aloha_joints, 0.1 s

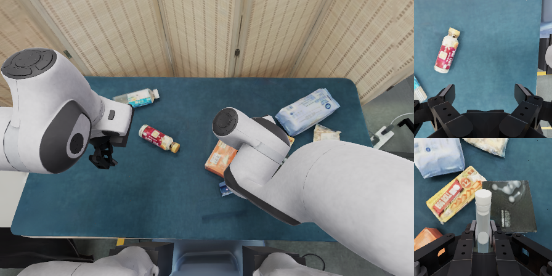R joints -7 -5 27 -152 -41 138 81, 401 -185 128, 14 -45 -88, -96 -29 0, 18. L joints -1 -41 0 -153 1 112 46, 329 246 304, 0 2 -100, -100 4 0, 85. Camera 124 -16 867, 39 3 -92, 4 -100 -2
[-0.019, -0.718, -0.009, -2.675, 0.018, 1.956, 0.797, 1.00, -0.124, -0.091, 0.477, -2.657, -0.712, 2.416, 1.420, 0.21]

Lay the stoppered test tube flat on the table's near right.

[-0.019, -0.718, -0.009, -2.675, 0.018, 1.956, 0.797, 1.00, -0.110, -0.169, 0.461, -2.655, -0.626, 2.368, 1.317, 0.00]
